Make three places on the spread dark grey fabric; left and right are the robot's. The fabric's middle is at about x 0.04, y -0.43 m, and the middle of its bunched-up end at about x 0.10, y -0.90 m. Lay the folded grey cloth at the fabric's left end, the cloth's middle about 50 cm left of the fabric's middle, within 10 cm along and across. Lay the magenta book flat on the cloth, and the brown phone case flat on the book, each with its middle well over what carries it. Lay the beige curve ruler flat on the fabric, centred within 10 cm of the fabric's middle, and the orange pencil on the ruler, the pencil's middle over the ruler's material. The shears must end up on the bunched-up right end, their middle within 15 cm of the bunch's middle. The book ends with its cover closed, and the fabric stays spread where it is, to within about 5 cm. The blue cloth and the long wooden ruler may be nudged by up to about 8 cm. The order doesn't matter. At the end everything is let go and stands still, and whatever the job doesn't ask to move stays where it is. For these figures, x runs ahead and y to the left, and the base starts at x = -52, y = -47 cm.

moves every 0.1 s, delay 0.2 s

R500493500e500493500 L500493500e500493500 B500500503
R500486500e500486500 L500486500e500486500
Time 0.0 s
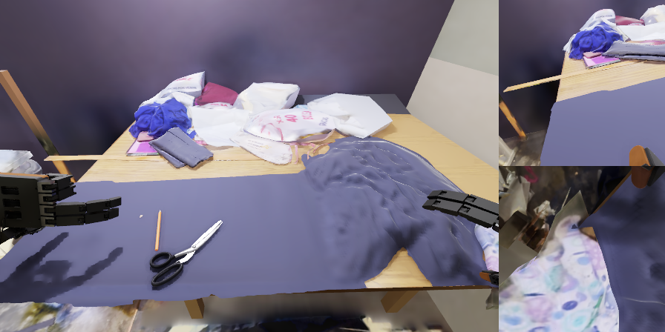C537 R636619326501596529503529404150e690539300 L369620363499563578586461533151e327623288 E500537

R503485499e499483500 L500483500e502481499
R499481500e499481500 L500481500e502479499
R499485501e499486500 L500486500e501485500
R499493500e500493500 L500494500e501494500
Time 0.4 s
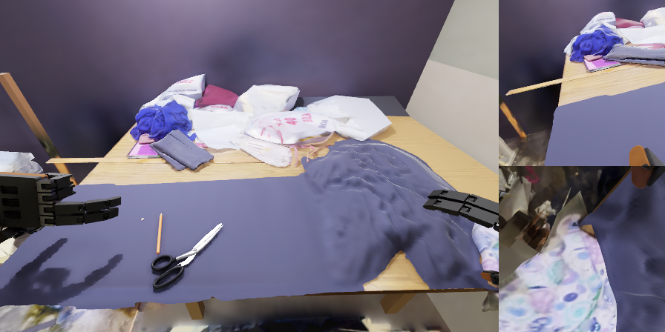C537 R636619326502596529503529404150e690539300 L369619363499563578586461533151e326623288 E500537

Re500499500 Le501498500
Re499500500 Le501498499
Re499499500 Le501498499
Re500499500 Le501498500
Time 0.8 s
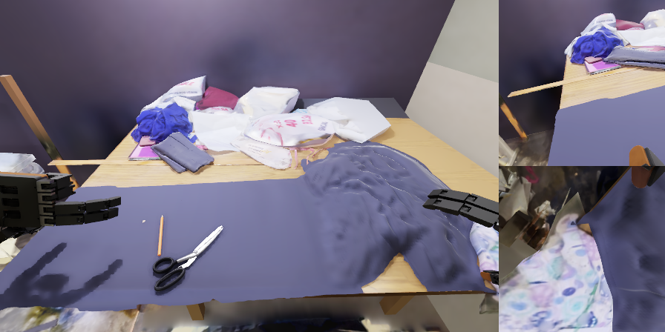C537 R634620321502596529501529404150e689540294 L369620363500563578587461531151e324624290 E500537

hold
hold
hold
hold
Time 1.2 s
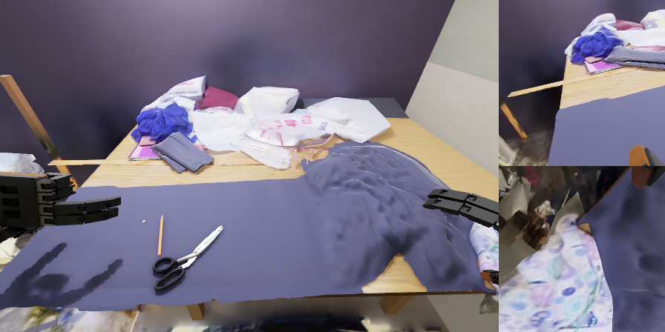C537 R634620321502596529501529404150e688540294 L369620363500563578587461531151e324624290 E500537

B500505500
B500509500
B500514499
B499518499
B499519499
B499520499
B499520499
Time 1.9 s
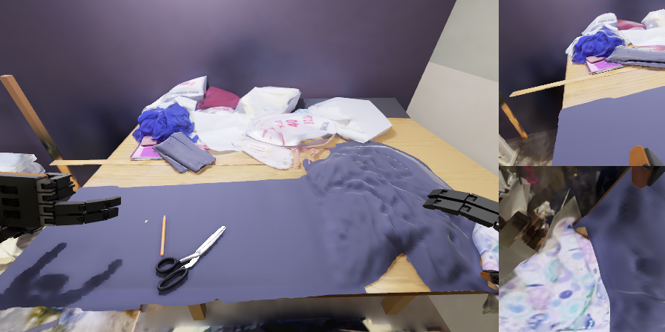C537 R638615328502596529502529404150e692535302 L371615366499563578586461533151e328619292 E500537

B499520499
B499520499
B499520499
B498520499
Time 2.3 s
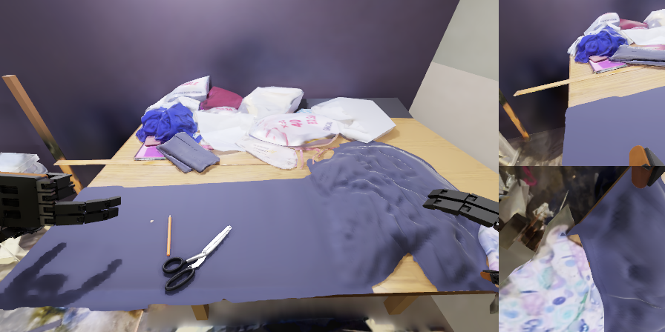C536 R635620320502596529502529404150e690540293 L369620359499563578586461532151e325624285 E500537

B498521499
B498521499
B498521499
B498520499
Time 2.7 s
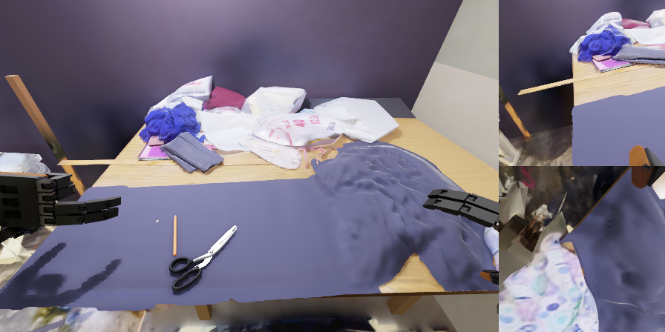C537 R639617325501596529503529404150e694537300 L372617360498563578586461533151e329621285 E500537

B498520499
B499515499
B499510499
B499506499
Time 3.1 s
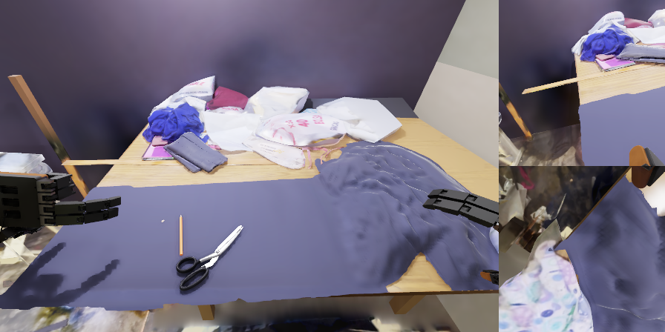C537 R637620324501596529503529404150e692540298 L370621361499563578586461533151e328625286 E500537

hold
hold
hold
hold
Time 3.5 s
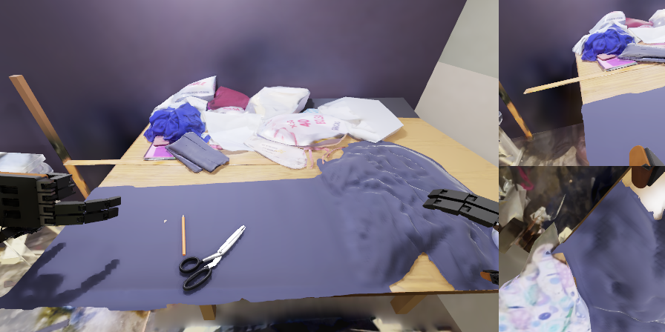C537 R637615319502596529502529404150e691535294 L371615358499563578586461532151e327619284 E500537

R493497509499498500500
R486495517499497501500
R484496518498496501500e475500539
R484495519498496501500
R481498517498496500485
R480500517499496500485
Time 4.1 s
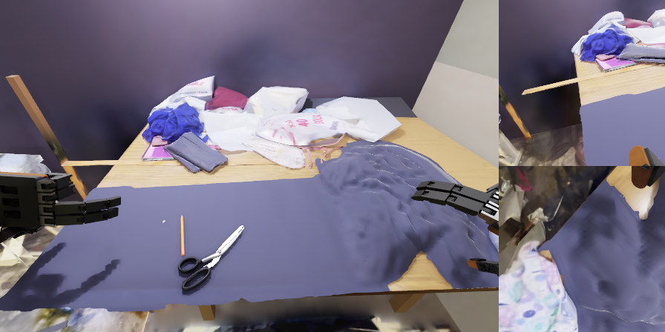C537 R632613326499596528505528404150e683534305 L371615358499563578586461532151e327619284 E500537

R480499518499496501500e483487510
R480498519499497501500e487483503
R471497526499496501488
R460498531498494501488
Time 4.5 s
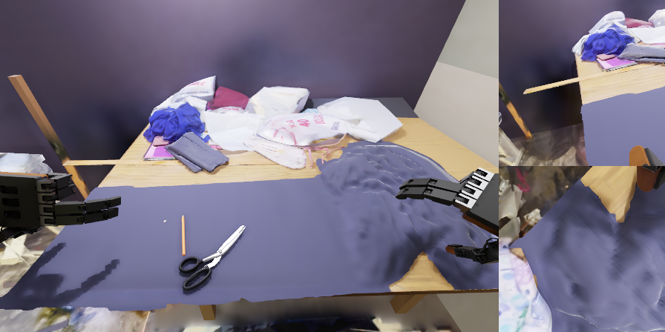C537 R623613334497597525510525404136e673532316 L371615358499563578586461532151e327619284 E500537

R454498530499494501489e476481509
R453498528499495501490e481484506
R452497525499496501490
R450498521499495501490
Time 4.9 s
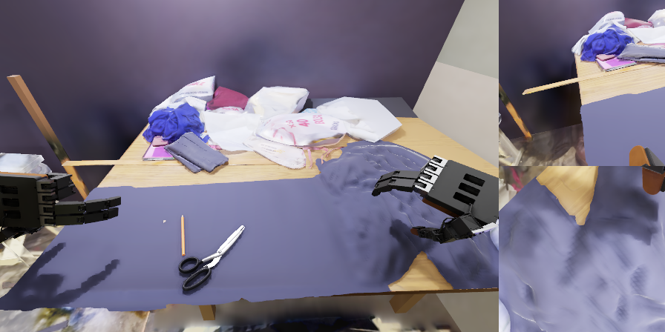C537 R607613346494597521517522404113e662525321 L371615358499563578586461532151e327619284 E500537

R449499518498495501491
R448499517498496501491
R447498513498496501491
R447499510498495500491
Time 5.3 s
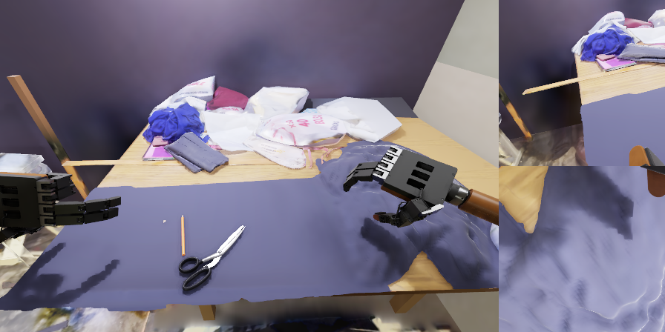C537 R585612355491598519522520405094e649521326 L371615358499563578586461532151e327619284 E500537

R446499506499495501492
R445499503499496501492
R446501499498496500491
R445499496498496501492
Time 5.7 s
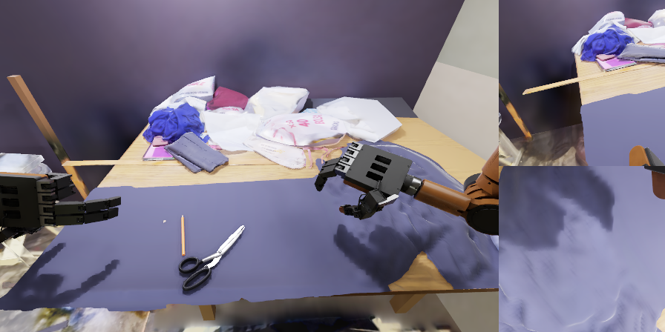C537 R562612360489598515528518406077e634520330 L371615358499563578586461532151e327619284 E500537

R445499495498496501492
R446500494498496500493
R447500490499496500500
R447500486499496501500e470507501
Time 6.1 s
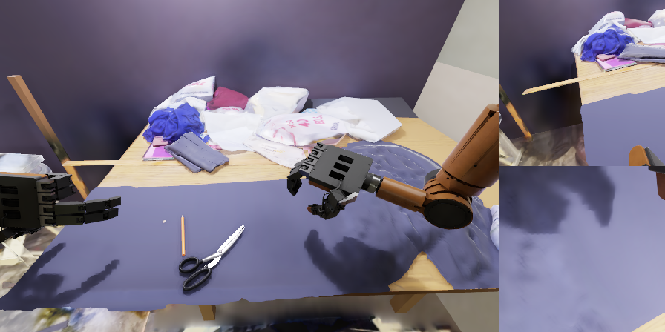C537 R539612359488599512533515407061e620521331 L371615358499563578586461532151e327619284 E500537

R447502483498496501494e470508499
R448502482498496501494
R449502479498495500500
R450502477498496500500
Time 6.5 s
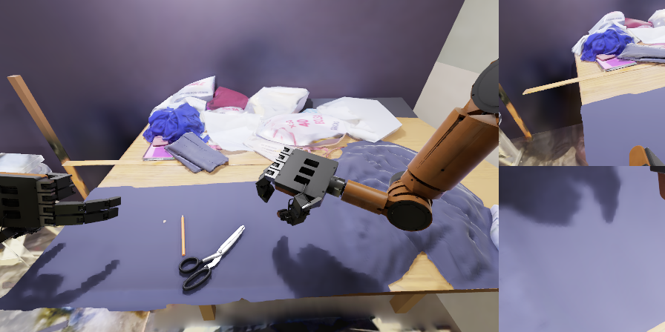C537 R516613353487599509538513408054e606523331 L371615358499563578586461532151e327619284 E500537

R452502474498496501500
R453504471498495501500
R455506469498496500500
R457507467498496500500
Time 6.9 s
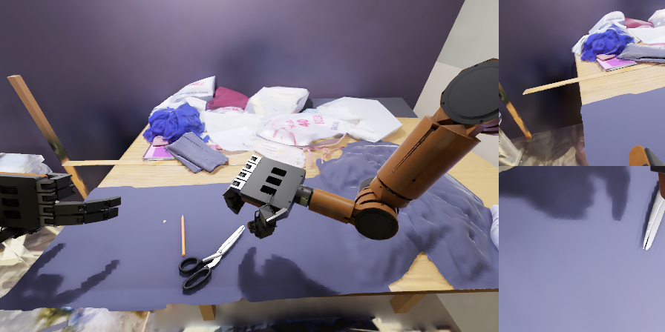C537 R495614343486599505543511410055e592527328 L371615358499563578586461532151e327619284 E500537

R460513466498496501500
R463519466498496500500
R479523479499497500500
R493525492e495529505
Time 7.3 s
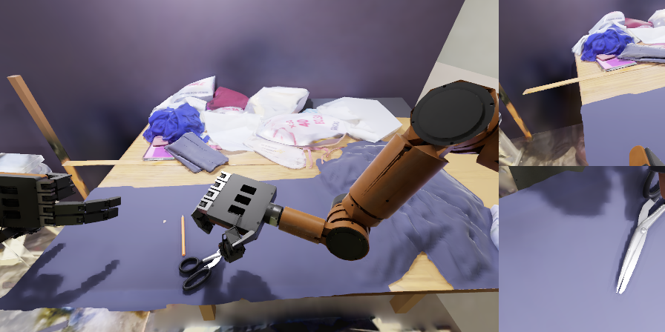C537 R475620328486599501549508413055e579535324 L371615358499563578586461532151e327619284 E500537

R499516498e501519506
R500504500
hold
hold
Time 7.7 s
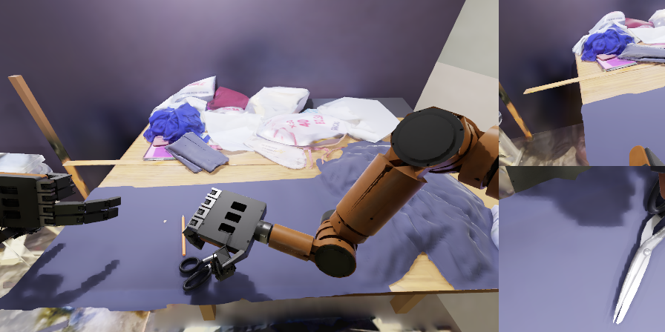C537 R474627326486599501550508414055e576543323 L371615358499563578586461532151e327619284 E500537

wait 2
R500504502
R500509504
R500511504501501501500
R500510504e502517505
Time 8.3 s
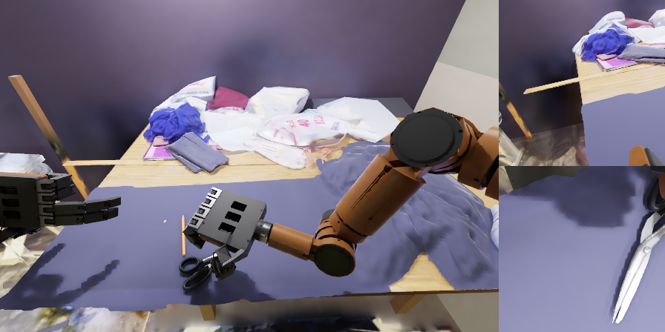C537 R474628327485599501550508414055e576544324 L371615358499563578586461532151e327619284 E500537

R500509503e505515506
R500508504500500501500
R500507503
R500506502501500501500
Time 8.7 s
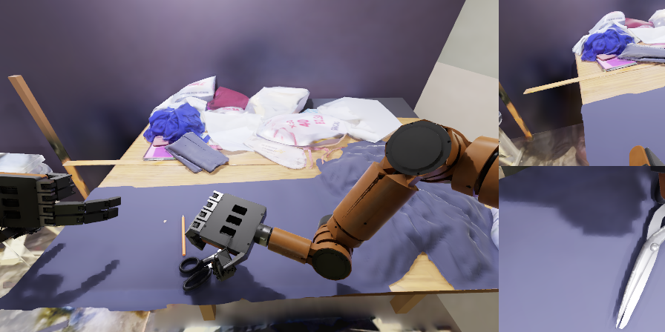C537 R473632328484599502549510413055e576550325 L371615358499563578586461532151e327619284 E500537

R500505502
R500506502
R500503501e504508504
R500503500e505509505
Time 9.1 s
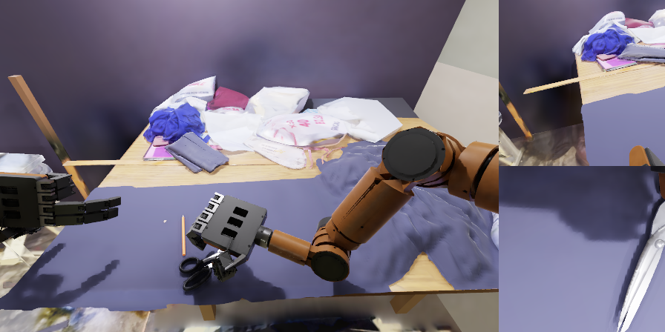C537 R473634329483598503549511414055e577553326 L371615358499563578586461532151e327619284 E500537

R501504501
R501504500
R500503500
R500503500
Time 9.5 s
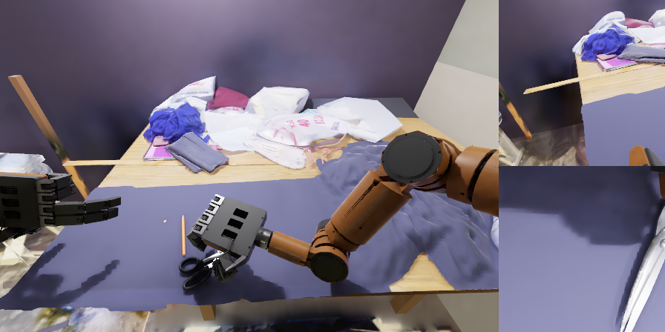C537 R474636329483598503549511414055e578556327 L371615358499563578586461532151e327619284 E500537

R500503500
R500502500e504508503
R500502500e505508503
R500503501
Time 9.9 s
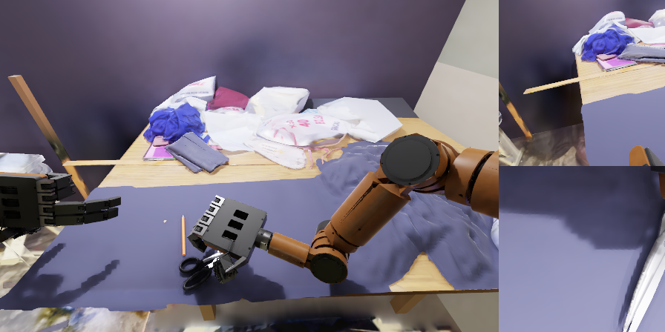C537 R474637330483598503549511414055e578557327 L371615358499563578586461532151e327619284 E500537

R500502500
R500502500
R500502500
R500502500
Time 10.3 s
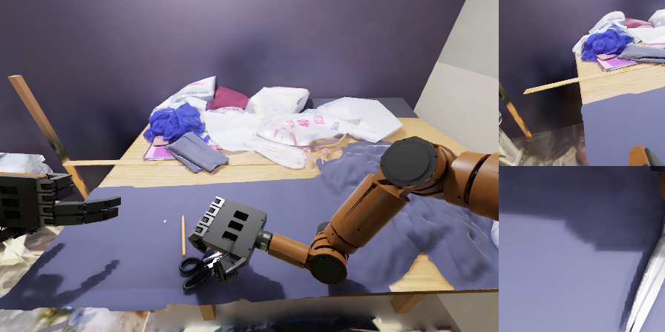C537 R474638330483598503549511414055e579559328 L371615358499563578586461532151e327619284 E500537

R500502500e503507502
R500502500e504508503
R500503500
hold
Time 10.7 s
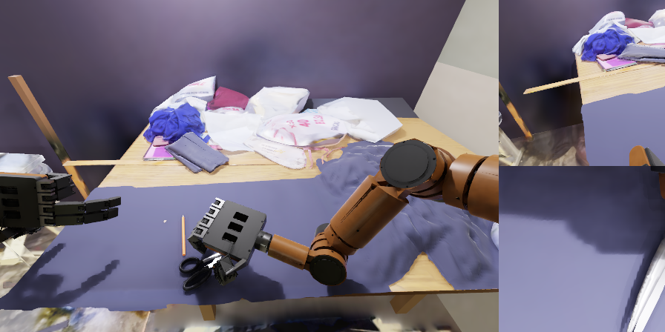C537 R473639330483598503549511414055e579561328 L371615358499563578586461532151e327619284 E500537

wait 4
R500501500
R500502500
R500502500
R500502500
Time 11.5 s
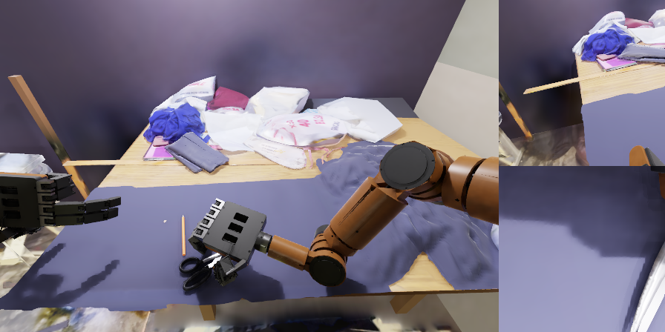C537 R473640330483598503549511414055e580562328 L371615358499563578586461532151e327619284 E500537

R500502500
R500502500
R500502500
R500502500e504508502
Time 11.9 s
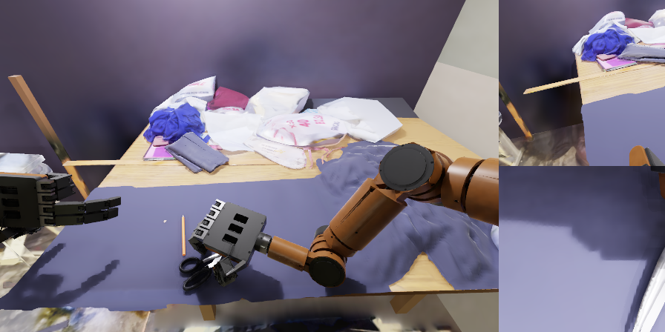C537 R473641330483598503549511414055e580563328 L371615358499563578586461532151e327619284 E500537

R501502500e505508503
R501503501
R500503501
R500502500
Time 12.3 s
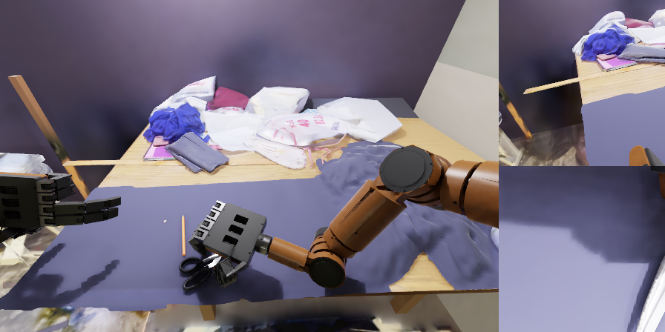C537 R474642330483598503549511414055e581565329 L371615358499563578586461532151e327619284 E500537

R500502500
R500502500
R500502500
R500502500
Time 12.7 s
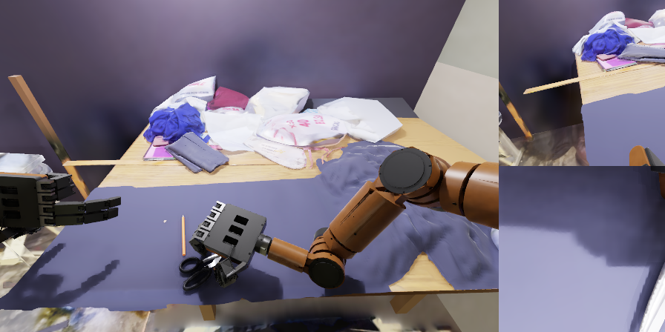C537 R474643330483598503549511414055e581566329 L371615358499563578586461532151e327619284 E500537

R500502500
R500500500
R500500500
hold
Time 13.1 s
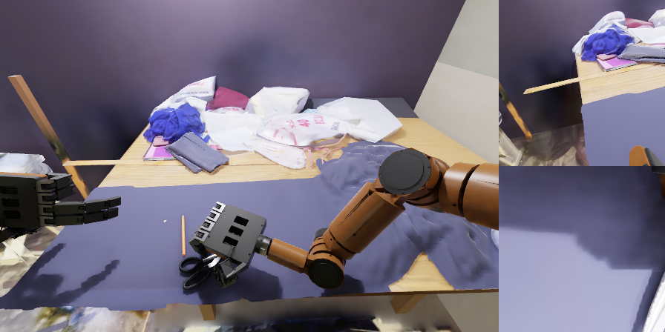C537 R473643330483598503549511414054e581566328 L371615358499563578586461532151e327619284 E500537

hold
R500500501499500499500
R499499502498500498500
R499498503498500498500
R499499502500500499490
R498500502502500501490
R498501501
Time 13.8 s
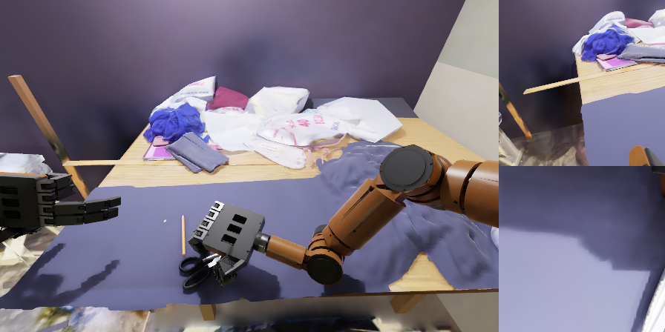C537 R473643330485599501549508413050e581565329 L371615358499563578586461532151e327619284 E500537

R498501500502500501500
R499501500503500501491
R499502500503500501492e502509500
R500502499502500500491e503508501
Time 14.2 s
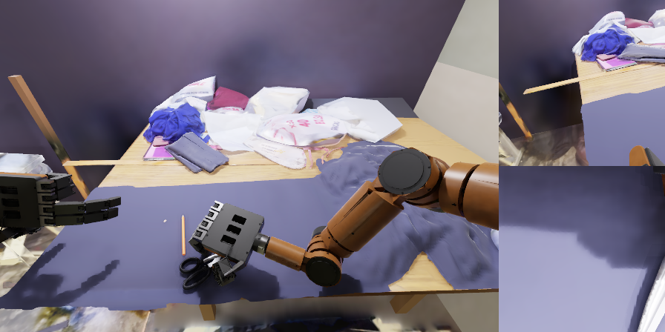C537 R472643331484599504549512414041e580566328 L371615358499563578586461532151e327619284 E500537

R501502499502500499492
hold
R500501499500500500492
R500502498499500499492
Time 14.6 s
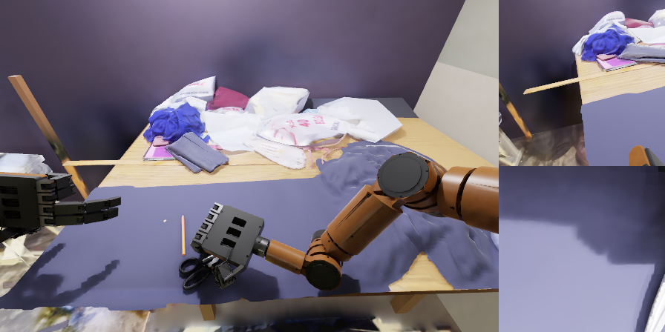C537 R473644331484598508549515414027e581568328 L371615358499563578586461532151e327619284 E500537

R500501499
R500500500
Re503504501
Re503504501
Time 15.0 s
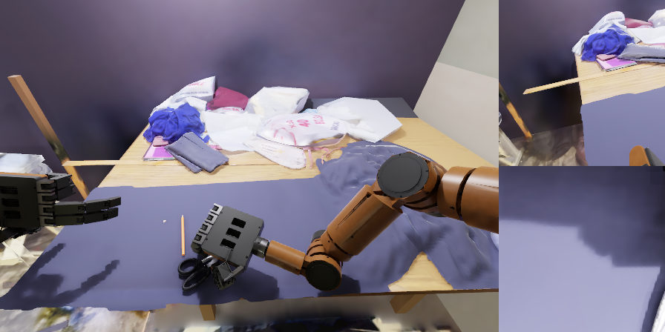C537 R473645331485599507549514414020e581568328 L371615358499563578586461532151e327619284 E500537

hold
hold
hold
R500496500
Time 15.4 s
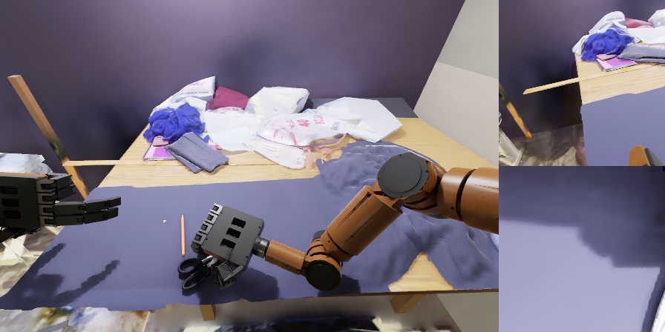C537 R473645330485599507549514414021e581569328 L371615358499563578586461532151e327619284 E500537

R500492500
R500476500
R500461501
R510456510501501501500
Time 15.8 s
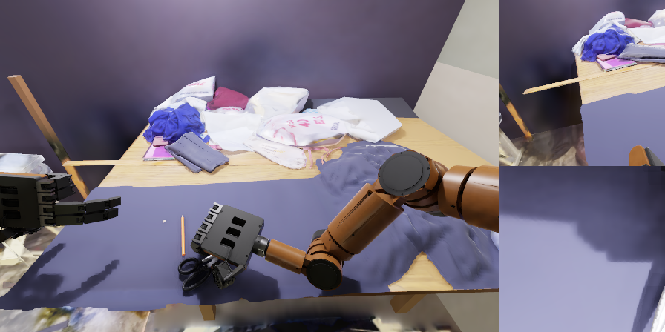C537 R473642330485599507550514414020e582566329 L371615358499563578586461532151e327619284 E500537

R520456518501502501500
R530466525500503500500
R537475530500503500500
R541482531501503500500
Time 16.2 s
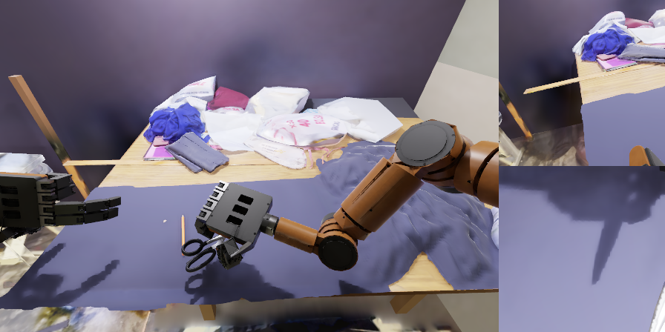C537 R479625335485599508548514413020e589552333 L371615358499563578586461532151e327619284 E500537

R543486531501504500500
R545490530500504500500
R546492529500503500500
R547493527501503500500
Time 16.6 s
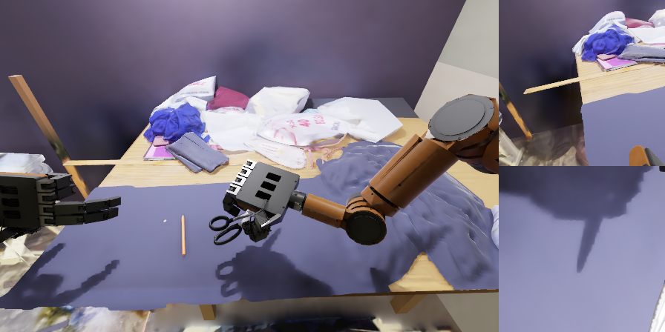C537 R497618348486599508543514411020e605543338 L371615358499563578586461532151e327619284 E500537

R548494526501504500500
R549496524501504500500
R550497523501504500500
R551498522500504500500
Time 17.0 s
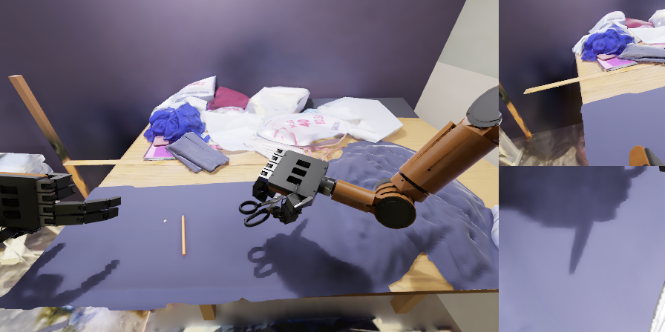C537 R518616359486599509538514409020e622537339 L371615358499563578586461532151e327619284 E500537

R551498521500503500500
R551498519501503500500
R552498517501504500500
R552499515501504500500e530489487
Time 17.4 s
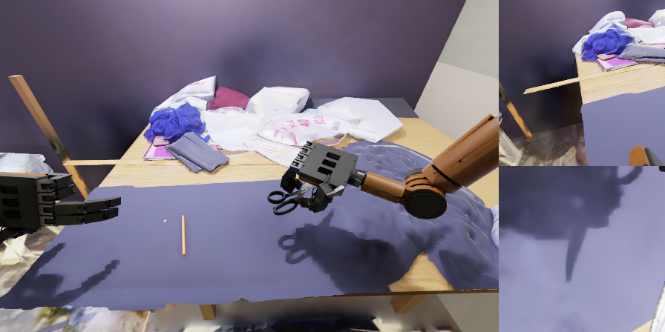C537 R540616367486599509534513407020e639533336 L371615358499563578586461532151e327619284 E500537

R553499514501504500500e529490486
R553499512501503499500
R553500511501503499500
R554500510501504500500
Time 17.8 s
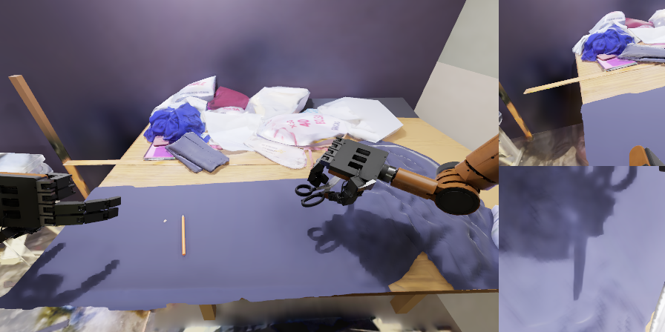C537 R562616373486599510528513405020e653529330 L371615358499563578586461532151e327619284 E500537

R554500508501504500500
R554501506501504499500
R555502504501504499500
R555503502501503499500
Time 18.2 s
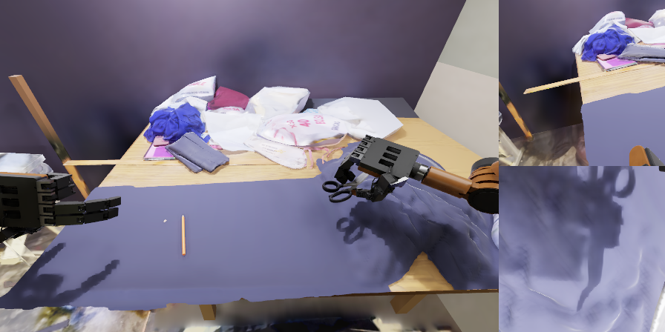C537 R585616377487599511523514404020e665527322 L371615358499563578586461532151e327619284 E500537

R554505501501503499500
R554508500501504499500
R554511497501504499500
R534515497
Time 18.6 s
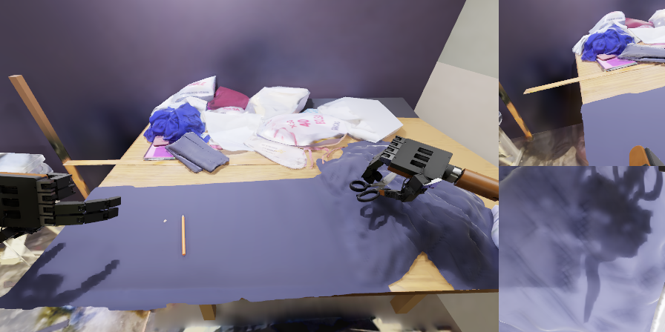C537 R609618377487598512518514403020e674527315 L371615358499563578586461532151e327619284 E500537

R516518499
R507515499500500499500
R505512498
R503506499
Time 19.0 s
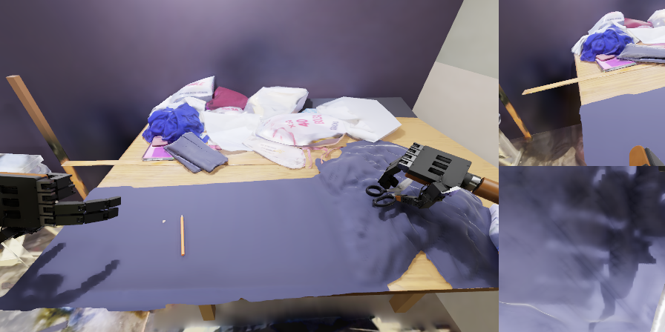C537 R621623377488598513515515402020e675531316 L371615358499563578586461532151e327619284 E500537

R501502500
hold
hold
hold
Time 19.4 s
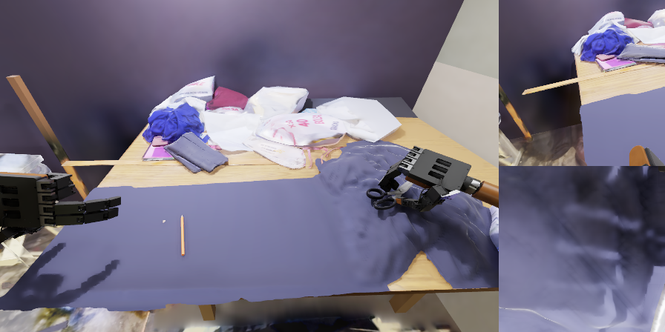C537 R622626376489599513514514402020e674532318 L371615358499563578586461532151e327619284 E500537

hold
hold
hold
R500501500
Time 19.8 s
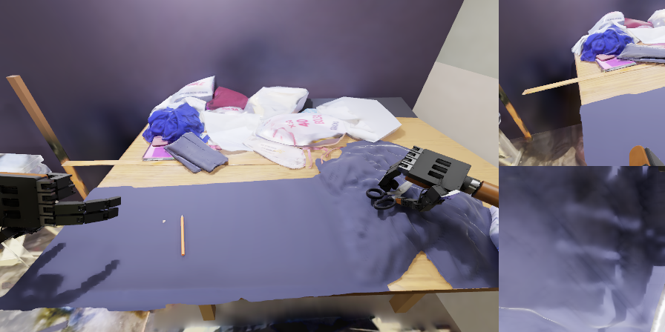C537 R622626376489599513515515402020e674533318 L371615358499563578586461532151e327619284 E500537

R500502500
R500502500
R500502500
R500502500
R500502500
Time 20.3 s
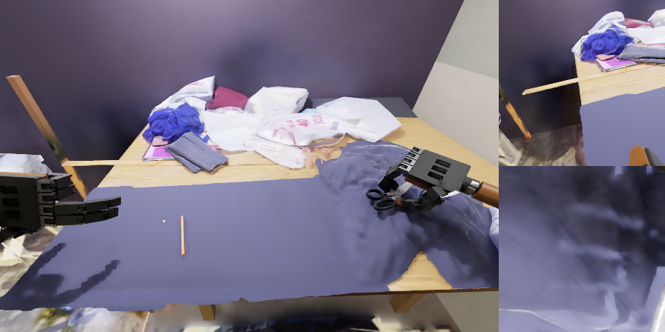C537 R622626376489599513515515402020e674533319 L371615358499563578586461532151e327619284 E500537

R499502500
R499502500
R500503500
R500502500
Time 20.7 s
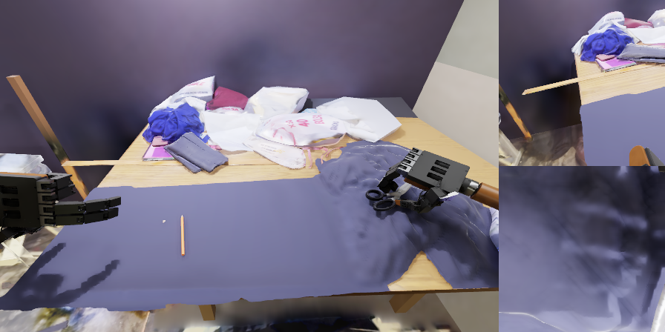C537 R622627376489599513515515402020e673534319 L371615358499563578586461532151e327619284 E500537

R500502500
R500502500
R500503500
R500500500
